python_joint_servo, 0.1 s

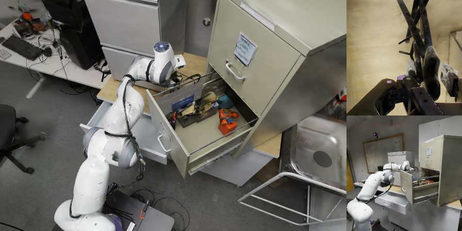R joints -1 39 2 -59 -4 115 5, 817 0 205, 30 -2 -95, 6 100 -1, 33. Camera 88 -346 1102, 49 23 -84, 42 -91 -1
arm.servo_j([-0.014, 0.684, 0.040, -1.029, -0.074, 2.009, 0.096])
arm.gripper.move(0.033)

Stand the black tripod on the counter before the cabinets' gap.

arm.servo_j([-0.014, 0.684, 0.039, -1.037, -0.065, 2.011, 0.094])
arm.gripper.move(0.066)
